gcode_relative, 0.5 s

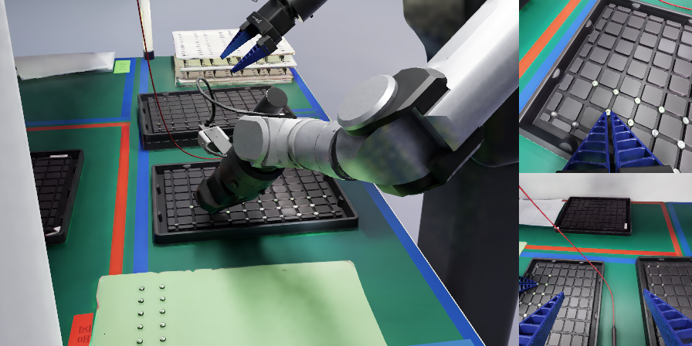R 328 -386 230, 81 11 -58, 12 -99 -2, 103. L 391 -133 25, 31 -63 -71, -90 -45 0, 7. Camera 467 914 616, -14 -89 -44, -99 15 0

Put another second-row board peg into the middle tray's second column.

T2 G91 G1 X0.4 Y0.2 Z0.5 A0.0 B0.0 C0.0 S22.3
